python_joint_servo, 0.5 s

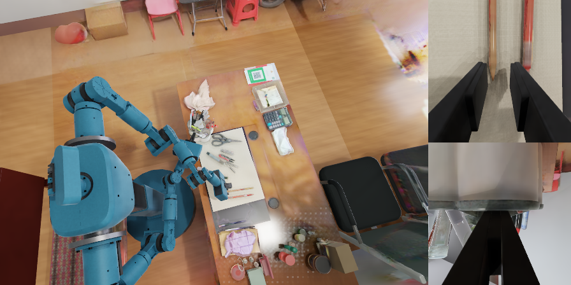R joints 120 -114 9 56 -18 -24 49, 390 277 96, 46 81 -37, -87 49 0, 0. L joints -117 -112 157 -69 -6 78 -68, 493 -70 26, 29 -27 -92, -9 -96 25, 19. Camera 391 -194 1362, 8 30 -95, 97 -24 0
right.servo_j([2.096, -1.984, 0.150, 0.984, -0.322, -0.420, 0.855])
right.gripper.move(0.000)
left.servo_j([-2.036, -1.953, 2.748, -1.204, -0.101, 1.366, -1.190])
left.gripper.move(0.019)

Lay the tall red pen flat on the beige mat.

right.servo_j([2.096, -1.984, 0.150, 0.985, -0.321, -0.421, 0.855])
left.servo_j([-2.042, -1.957, 2.739, -1.216, -0.103, 1.392, -1.185])
